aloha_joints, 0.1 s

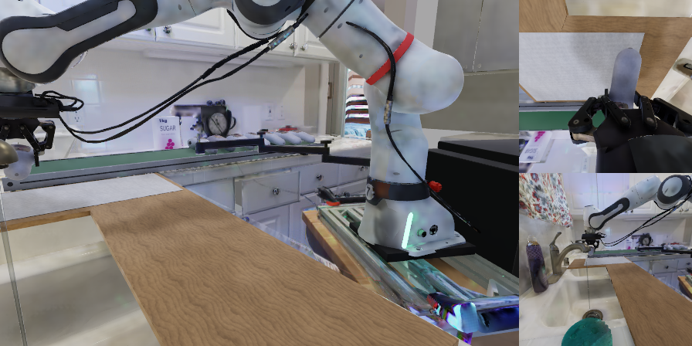R joints -7 48 1 -64 -20 124 66, 810 -150 109, 19 -29 -94, 89 45 4, 57. Camera 400 591 237, -16 -96 -22, -99 17 0
[-0.125, 0.836, 0.019, -1.123, -0.344, 2.163, 1.156, 0.65]

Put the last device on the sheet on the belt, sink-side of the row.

[-0.119, 0.797, 0.017, -1.152, -0.350, 2.122, 1.148, 0.19]
